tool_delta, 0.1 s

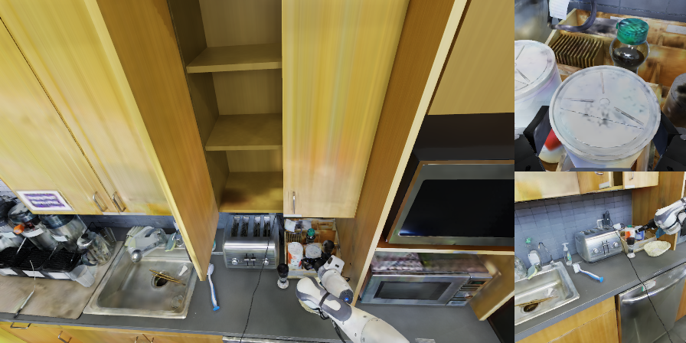R 202 1128 738, -20 44 88, 98 0 22, 87. Camera 1286, -4 61 79, 100 7 0

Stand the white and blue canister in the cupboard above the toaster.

R499499498500500500501
